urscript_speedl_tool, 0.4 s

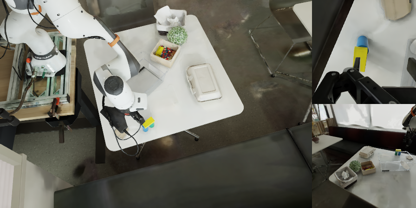R -117 1056 470, 12 99 9, -70 1 72, 75. Camera 1200, -2 89 45, 100 2 0

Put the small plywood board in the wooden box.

speedl(in_tool([0.117, 0.049, 0.061, -0.04, 0.13, -0.23]), a=5)
rq_move(0)
